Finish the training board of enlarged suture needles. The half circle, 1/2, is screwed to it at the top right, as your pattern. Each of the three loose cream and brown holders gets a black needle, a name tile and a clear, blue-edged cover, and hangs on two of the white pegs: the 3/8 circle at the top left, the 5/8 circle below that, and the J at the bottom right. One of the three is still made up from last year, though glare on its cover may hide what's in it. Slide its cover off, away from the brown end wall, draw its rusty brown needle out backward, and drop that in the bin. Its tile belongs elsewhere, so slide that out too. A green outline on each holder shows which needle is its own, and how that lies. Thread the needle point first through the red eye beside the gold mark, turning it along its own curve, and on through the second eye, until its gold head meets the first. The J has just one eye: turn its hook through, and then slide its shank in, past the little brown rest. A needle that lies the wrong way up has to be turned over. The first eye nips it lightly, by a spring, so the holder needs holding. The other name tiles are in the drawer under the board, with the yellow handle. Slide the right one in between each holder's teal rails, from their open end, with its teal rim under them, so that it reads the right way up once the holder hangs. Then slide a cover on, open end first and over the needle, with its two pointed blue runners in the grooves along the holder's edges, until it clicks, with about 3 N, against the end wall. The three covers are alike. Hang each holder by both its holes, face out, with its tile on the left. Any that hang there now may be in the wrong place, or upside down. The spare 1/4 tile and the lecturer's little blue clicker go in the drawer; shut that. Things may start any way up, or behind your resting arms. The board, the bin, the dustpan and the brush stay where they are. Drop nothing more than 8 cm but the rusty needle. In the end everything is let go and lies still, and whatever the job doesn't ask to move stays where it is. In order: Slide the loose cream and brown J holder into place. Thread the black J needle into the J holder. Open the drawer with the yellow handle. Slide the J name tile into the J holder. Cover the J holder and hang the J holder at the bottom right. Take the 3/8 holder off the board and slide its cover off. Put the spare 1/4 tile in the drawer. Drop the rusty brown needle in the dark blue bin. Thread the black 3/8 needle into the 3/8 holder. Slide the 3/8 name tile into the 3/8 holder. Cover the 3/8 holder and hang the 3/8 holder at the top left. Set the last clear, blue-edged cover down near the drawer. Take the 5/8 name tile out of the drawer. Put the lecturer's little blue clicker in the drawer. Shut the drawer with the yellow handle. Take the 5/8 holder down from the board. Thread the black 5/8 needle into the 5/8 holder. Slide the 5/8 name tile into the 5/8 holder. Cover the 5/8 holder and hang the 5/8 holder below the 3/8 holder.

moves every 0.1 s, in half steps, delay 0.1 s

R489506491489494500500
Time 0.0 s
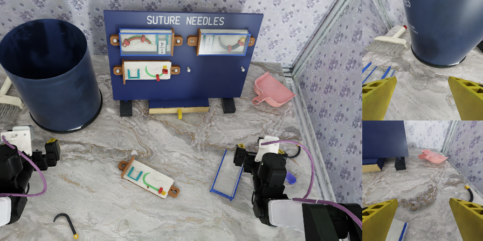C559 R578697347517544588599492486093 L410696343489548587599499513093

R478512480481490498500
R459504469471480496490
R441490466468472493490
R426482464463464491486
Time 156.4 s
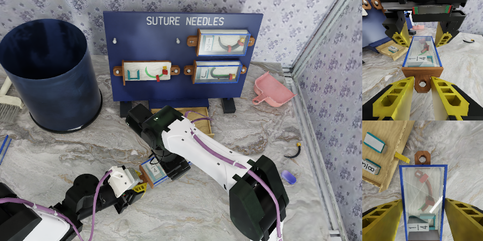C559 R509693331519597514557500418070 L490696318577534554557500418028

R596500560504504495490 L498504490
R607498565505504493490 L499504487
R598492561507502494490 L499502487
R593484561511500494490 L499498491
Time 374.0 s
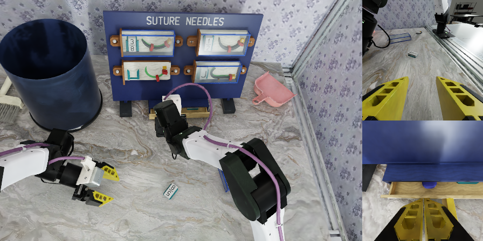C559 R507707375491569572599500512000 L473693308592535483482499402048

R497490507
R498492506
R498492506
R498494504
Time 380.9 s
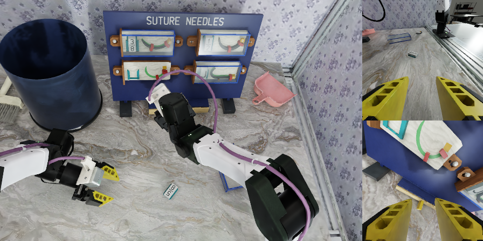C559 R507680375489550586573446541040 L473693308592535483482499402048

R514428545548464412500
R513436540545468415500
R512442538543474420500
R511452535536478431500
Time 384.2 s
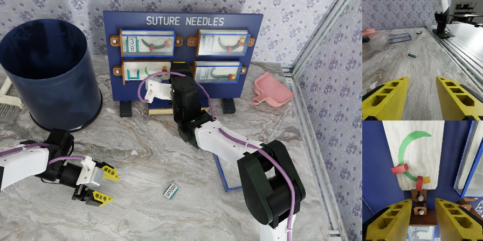C559 R511667394491523597499403523040 L473693308592535483482499402048

R494510498
R496510498
R499510497
R499508497
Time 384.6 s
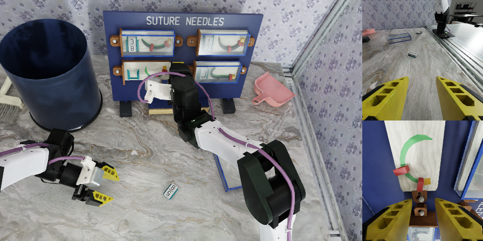C559 R510667394490524597498403524040 L473693308592535483482499402048

R501506498
R500504500
hold
hold
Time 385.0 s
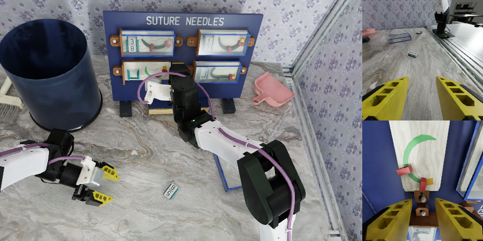C559 R510668394489525596498403525040 L473693308592535483482499402048

R499500506
R497500512
R497502516
R501504513
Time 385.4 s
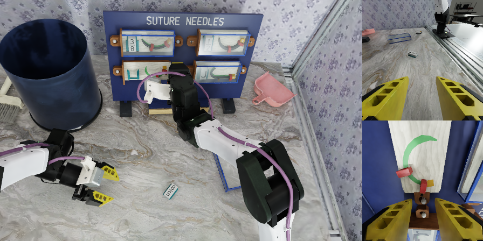C559 R509668395489525596498403525040 L473693308592535483482499402048

R503504514
R503504514
R502500512
R503500508
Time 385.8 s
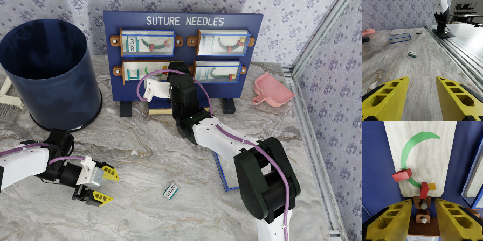C559 R509669397489525596498403525040 L473693308592535483482499402048

R503500503
hold
hold
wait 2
R502498501502502501474
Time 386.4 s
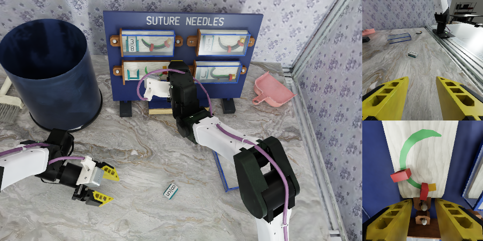C559 R510669398489525596498403525040 L473693308592535483482499402048

R502498501502502501474
R500498500502502501486
R500498500502502501487
R500498500502500501487
R500498500502500501487
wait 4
R499494497
R500490496501500503490
R500490496
R500490496
R500490496
R500490496
R500492496
R500492496
R502492496
R502492496
R502492496
R502492496
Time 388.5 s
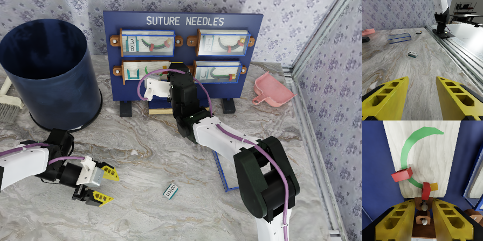C559 R510669398490525596498403525028 L473693308592535483482499402048

R503490499
R501490498
R501490498
R501490498
R501490498
R501490498
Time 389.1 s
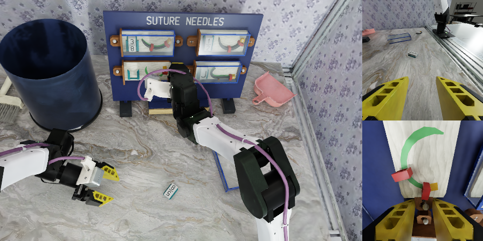C559 R510670398490526596498403526028 L473693308592535483482499402048

R500490500
R500490500
R500492500
R500494500
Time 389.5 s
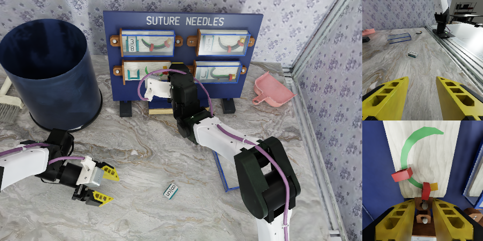C559 R510669397490525596499403525028 L473693308592535483482499402048

R500496500
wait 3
R500496496
R499494491
R500494489
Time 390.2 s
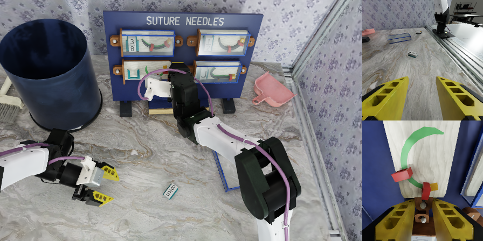C559 R510669397489525596498403525028 L473693308592535483482499402048

R502492486
R503492484
R504492484
R504492484
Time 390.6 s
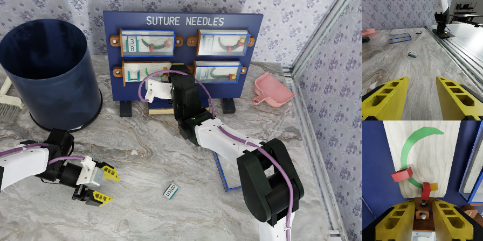C559 R510668395489526596498403526028 L473693308592535483482499402048

R503492482
R503492484
R503494484
R499496482
